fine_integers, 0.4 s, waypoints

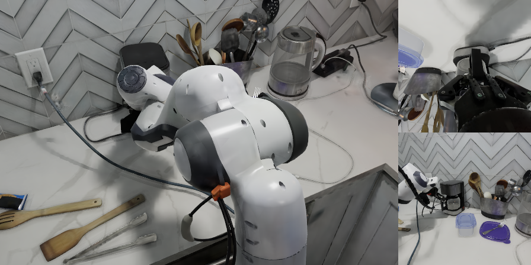R 732 85 118, 62 -15 -77, 25 97 0, 26. Camera -231 202 896, 70 -21 -68, -29 -96 0
73170,8534,11807,3052,24355,-1064,2601

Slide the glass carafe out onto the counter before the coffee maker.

60433,6055,13256,511,24463,-182,17
